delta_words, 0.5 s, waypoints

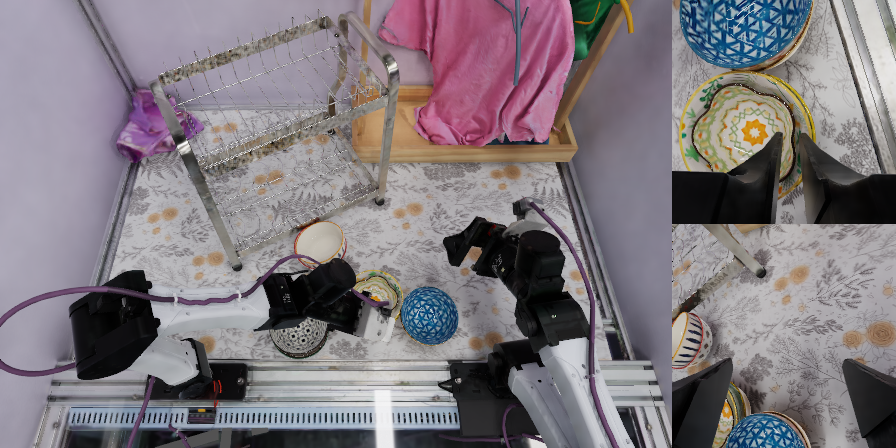R 249 790 409, -24 42 87, 90 42 5, 91. L 53 879 288, 76 64 -3, -28 29 -91, 15. Camera 965, -1 87 50, 100 1 0

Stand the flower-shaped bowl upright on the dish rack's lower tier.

R right 0 L right 2 down 17 away 4 tipaway 0 open 1
